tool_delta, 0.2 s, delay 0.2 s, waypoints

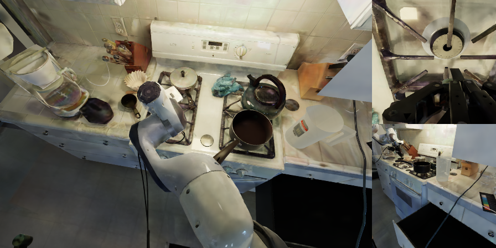R -89 709 419, 4 94 33, -99 -1 15, 1. Camera 804, 0 89 47, 100 0 0

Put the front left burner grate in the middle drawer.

R504500511502503501501
